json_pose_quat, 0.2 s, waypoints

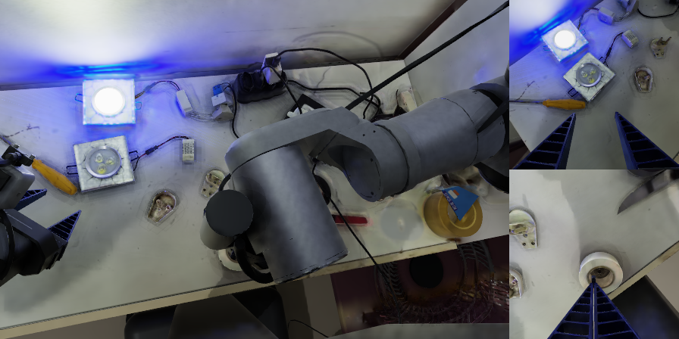R 142 -64 48, -4 0 -100, -70 -71 3, 4. L 237 174 94, 48 -41 -78, -65 -76 0, 54. Camera 135 6 623, 20 -20 -96, -17 -97 17
{"right": {"position": [0.142, -0.064, 0.048], "rotation": [0.008, 0.925, -0.380, -0.017], "gripper": 0.004}, "left": {"position": [0.237, 0.174, 0.094], "rotation": [0.116, 0.883, -0.329, 0.313], "gripper": 0.054}}

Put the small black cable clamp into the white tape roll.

{"right": {"position": [0.138, -0.068, 0.046], "rotation": [0.008, 0.925, -0.380, -0.019], "gripper": 0.000}}
